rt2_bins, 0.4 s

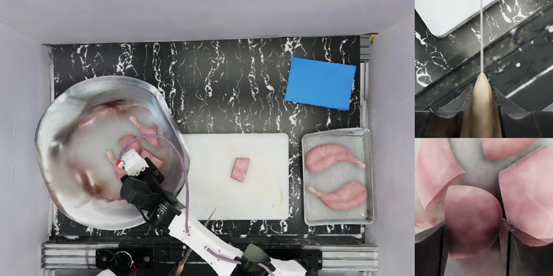R 304 229 33, 32 54 -78, 61 -74 -26, 54. L 26 92 105, 65 -41 -64, -54 -84 0, 20. Camera 455 0 852, -2 1 -100, 0 -100 -1

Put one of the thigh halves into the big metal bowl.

0 128 128 128 129 127 128 216 128 128 128 128 128 128 255
